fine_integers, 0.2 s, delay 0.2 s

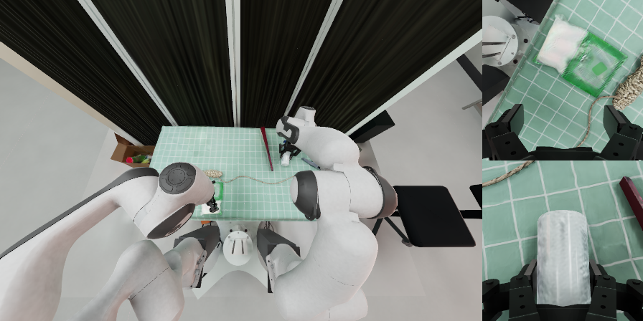R 571 -280 25, -42 7 -90, 15 99 0, 43. L 271 124 260, -1 0 -100, 83 55 -1, 75. Camera 216 -4 860, 35 1 -94, 6 -100 1
57088,-28021,2490,-2013,-26954,-518,4275,27117,12373,25964,-14839,-27636,94,7492

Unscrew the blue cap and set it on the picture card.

57121,-28154,8413,-2073,-26909,-509,269,27113,12375,25962,-14834,-27627,91,7480
